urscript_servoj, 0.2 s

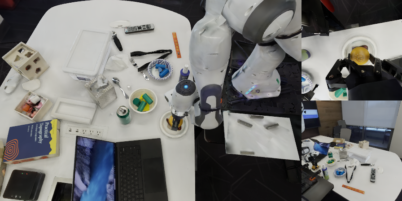R joints 26 43 7 -148 27 192 14, 319 172 42, -1 -1 -100, 17 98 -1, 73. Camera 416 544 994, 4 -45 -89, -100 -8 0
servoj([0.4602, 0.7504, 0.1225, -2.5860, 0.4751, 3.3428, 0.2438])
rq_move(43)

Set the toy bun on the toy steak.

servoj([0.4376, 0.7917, 0.1388, -2.5609, 0.4584, 3.3704, 0.2359])
rq_move(161)
